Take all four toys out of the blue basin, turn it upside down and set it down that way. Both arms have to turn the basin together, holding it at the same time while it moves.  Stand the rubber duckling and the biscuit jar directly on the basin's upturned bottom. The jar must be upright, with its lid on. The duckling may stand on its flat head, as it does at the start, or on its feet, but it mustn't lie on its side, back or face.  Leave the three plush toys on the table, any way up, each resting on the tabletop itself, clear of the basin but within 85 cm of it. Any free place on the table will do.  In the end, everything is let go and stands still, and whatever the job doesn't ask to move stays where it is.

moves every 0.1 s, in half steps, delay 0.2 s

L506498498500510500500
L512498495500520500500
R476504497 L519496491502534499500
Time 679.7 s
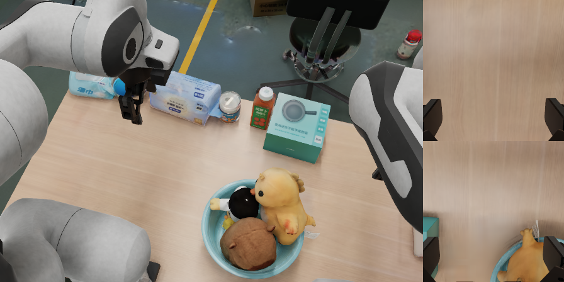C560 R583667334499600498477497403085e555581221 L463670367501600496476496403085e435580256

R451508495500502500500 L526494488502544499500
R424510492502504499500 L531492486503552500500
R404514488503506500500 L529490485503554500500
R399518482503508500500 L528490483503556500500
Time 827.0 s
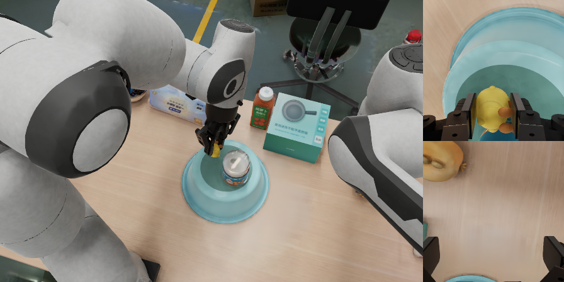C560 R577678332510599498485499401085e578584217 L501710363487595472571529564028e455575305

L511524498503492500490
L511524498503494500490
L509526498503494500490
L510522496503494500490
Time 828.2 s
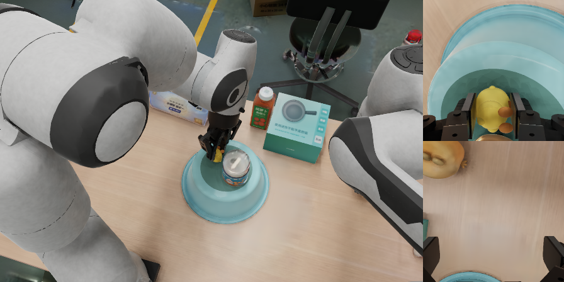C560 R577678332509600499486500401085e579584217 L503716363487595472570529565028e459576308

hold
L496500498
hold
hold
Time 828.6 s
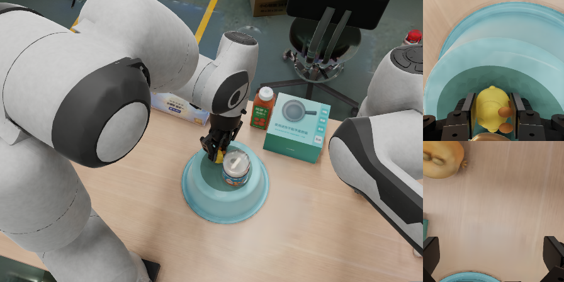C560 R577678332509600499486500401085e579584217 L503717363487595473569529566028e459577308

hold
L498496501
L498498501
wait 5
L500498500500502500522
L500498500500502500522
L500498500500502500522
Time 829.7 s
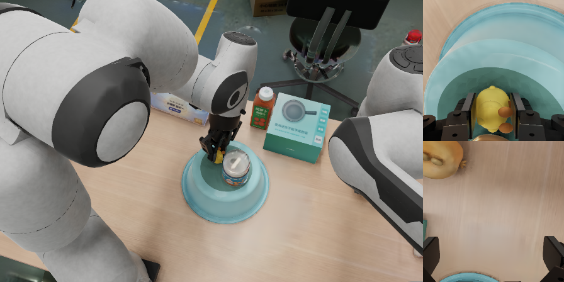C560 R577678332509600498486499401085e579584217 L503717363487595473569529567028e459577308

L500498500500502500516
hold
hold
hold
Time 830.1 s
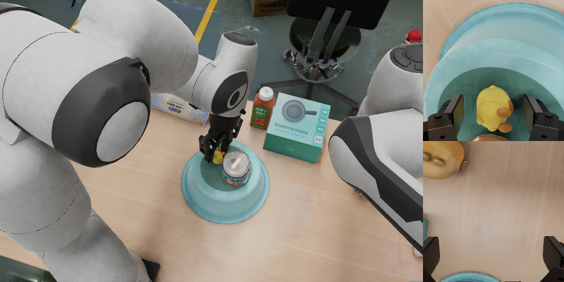C560 R577678332509600498486500401085e579584217 L503717363487595473569529567050e459576308

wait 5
L502470509
L505444514
L502404520
L496374522
L484356522
L476350518
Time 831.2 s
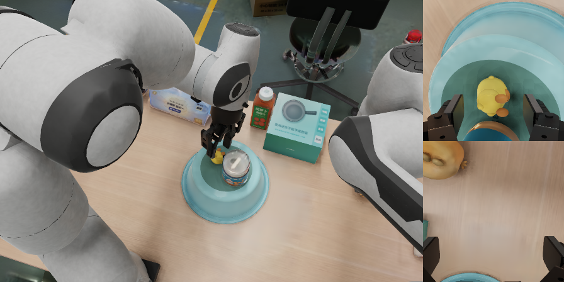C560 R577678332509600498486500401085e579584217 L505710364487595473570528566050e457576305

L475366514
L475386511
L480430507
L486468505
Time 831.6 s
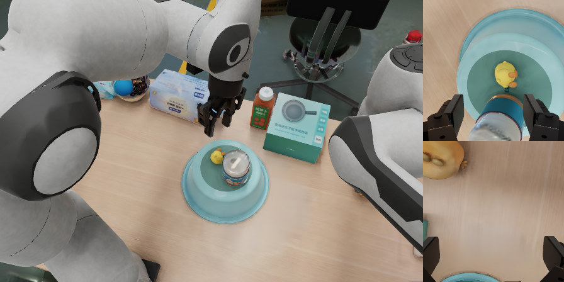C560 R577678332509600498486500401085e579584217 L503688367488596473570527566050e448573297

L490494504
L491506502498498507500
L491506502498498507500
L491506502498498507500
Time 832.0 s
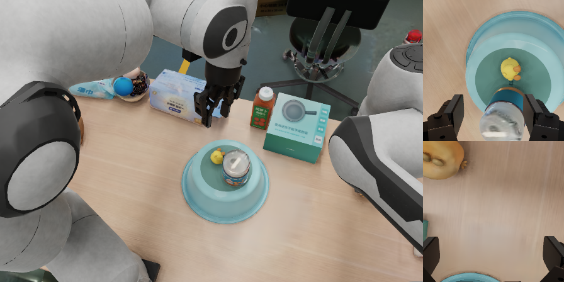C560 R577678332509600498486500401085e579584217 L502681367489596474570526566050e445573294

L493506504
L497506505
L501504504
L505504503
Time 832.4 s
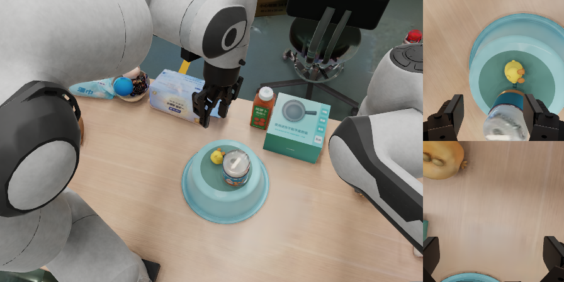C560 R577678332509600498486500401085e579584217 L501681367487596473570528566050e445573294

L507500502
L506498500
L503498500
hold
